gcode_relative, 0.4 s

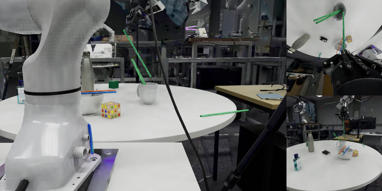R 592 -123 339, -20 35 -92, -90 -43 3, 8. Camera -490 -190 262, 98 0 -19, 0 -100 0

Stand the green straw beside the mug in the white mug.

G91 G1 X3.4 Y-15.7 Z-10.9 A1.7 B1.0 C0.6 S7.5
